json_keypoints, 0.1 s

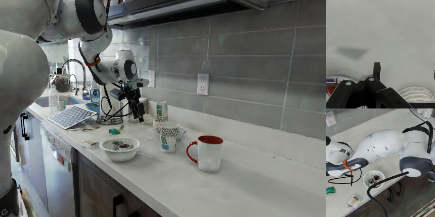R 632 493 84, 24 -2 -97, 16 99 2, 68. Camera 29 -424 366, 63 75 -20, 77 -63 3
{"arm": {"points": [603.0, 495.3, 200.1, 624.9, 449.8, 82.6, 639.2, 536.6, 84.7]}}

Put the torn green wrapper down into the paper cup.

{"arm": {"points": [577.4, 518.3, 200.3, 594.8, 469.4, 83.2, 612.6, 557.1, 83.4]}}
